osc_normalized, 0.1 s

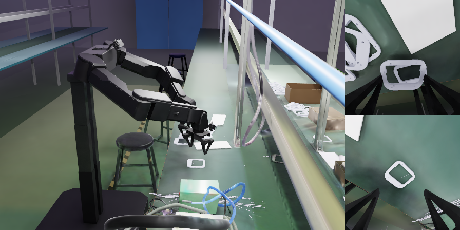R 525 -243 85, 0 0 -100, 71 -70 0, 98. L 460 30 43, -2 2 -100, -31 -95 -1, 87. Camera 560 -1766 809, -10 93 -34, 99 10 0

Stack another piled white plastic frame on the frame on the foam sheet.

[0.000, 0.000, 0.000, 0.000, 0.000, 0.000, -1.00, -0.046, -0.020, 0.018, -0.007, 0.010, 0.091, -0.60]
